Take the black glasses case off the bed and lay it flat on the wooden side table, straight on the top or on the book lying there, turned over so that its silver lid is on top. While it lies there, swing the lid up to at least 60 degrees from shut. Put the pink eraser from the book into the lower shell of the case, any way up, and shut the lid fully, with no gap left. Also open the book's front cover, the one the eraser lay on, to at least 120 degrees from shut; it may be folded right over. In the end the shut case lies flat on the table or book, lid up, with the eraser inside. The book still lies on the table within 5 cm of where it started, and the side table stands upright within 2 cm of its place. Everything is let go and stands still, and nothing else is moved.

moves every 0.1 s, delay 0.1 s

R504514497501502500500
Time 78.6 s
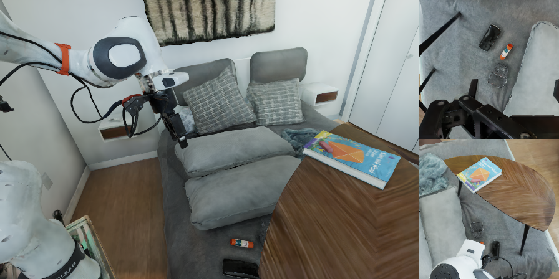C531 R477585378524596486457523587088e373498310

R508529495502504500500
R512541493502505500500
R511534494502505500500
R513535493502505500500
R515536493503506499500
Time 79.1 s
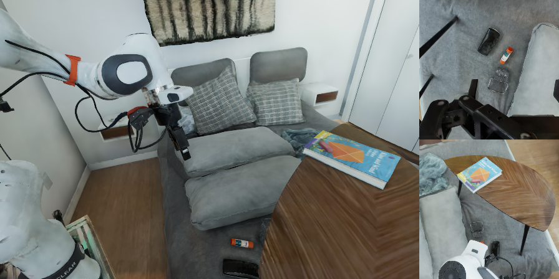C531 R479595376522597486459521589088e376497312

R516541492503506499500
R513532493502505499500
R514534492502505499500
R515536493502505499500
R517541491502506499500
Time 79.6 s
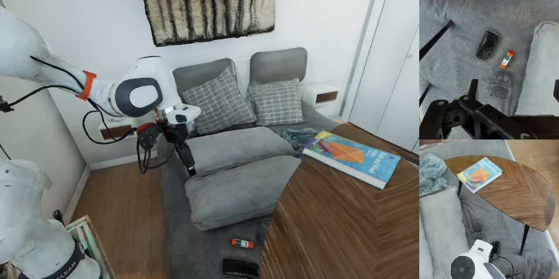C531 R482608374520597488465518592088e383496316

R514533493501505499500
R514535493502505499500
R515537493502506499500
R516542492503506499500
R513533493502505499500
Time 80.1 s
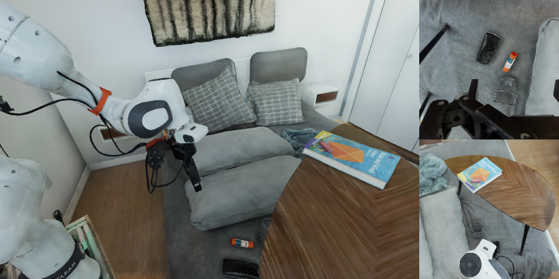C531 R486622371519598489471516594088e392495321

R514535493502505499500
R515537494502505499500
R516543493503506499500
R513534494502505500500
R513537494502505500500
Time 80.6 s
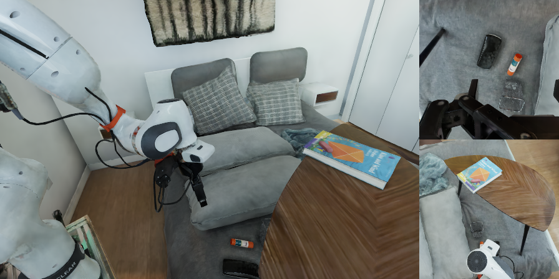C531 R490636369518598490477514596088e405496326

R515538494502505500500
R519542494503506499500
R517533496503505499500
R518536496503505500500
R519538497503506500500
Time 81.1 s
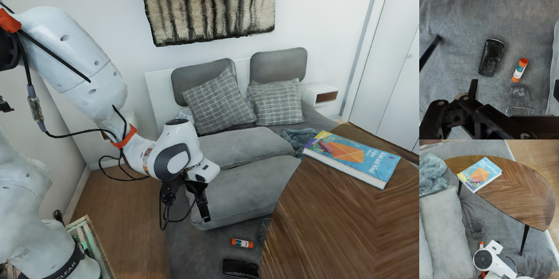C531 R492649366516598491482511598088e419499329

R520543496503506499500
R517535497502505499500
R517538497502505500500
R518540498502505500500
R519544498502505499500
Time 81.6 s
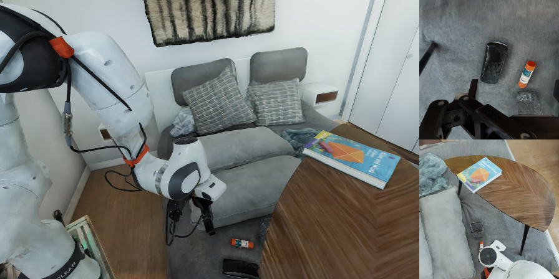C531 R496662363514599493489509599088e433506333

R516535499502504499500
R516538499502504499500
R518540498502505499500
R519544497502505499500
R516536498502504499500
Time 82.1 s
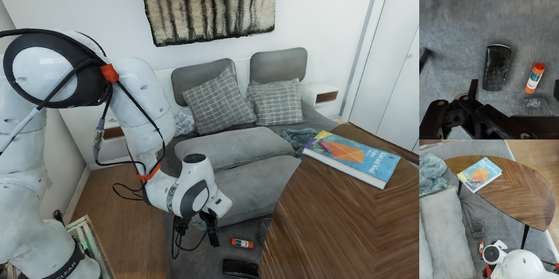C531 R500676360513599495495506600088e445515338

R517538498502504499500
R518540497502505499500
R519542496502505499500
R517536497502504498500
R516533498502504498500
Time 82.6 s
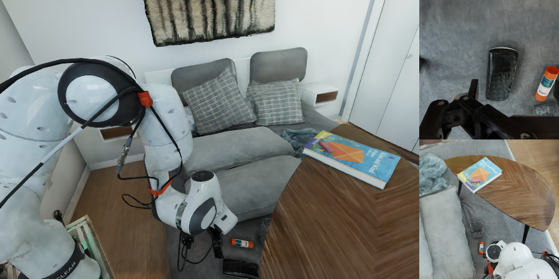C531 R503690358512599496501504600088e454526341

R515529498501504498500
R514525499501504499500
R513521500501503499500
R512517501501503498500
R511514501502503498500
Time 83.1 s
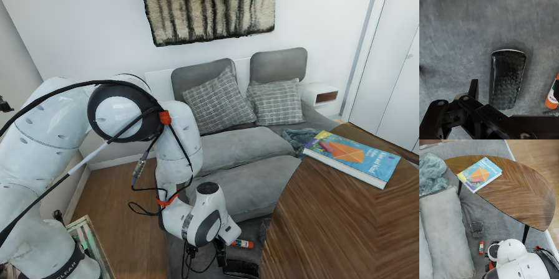C531 R506699357511599497504503600088e460535344

R511512500502503498500
R510511499501503499500
R510511499501503499500
R510511499502503499500
R508508500502503499500
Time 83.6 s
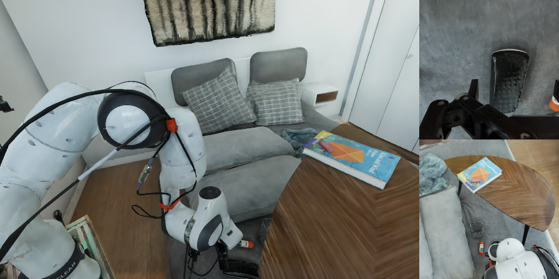C531 R507703356511599497505503600088e462539344

R507506501502502499500
R506503502
R505501503
R505501503
R505500503
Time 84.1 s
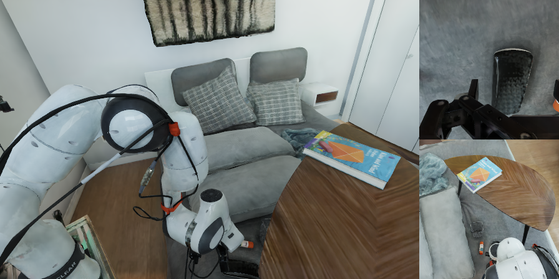C531 R508705355511599497506502600088e463541344

R504501503
R502501502
R501501502
hold
hold
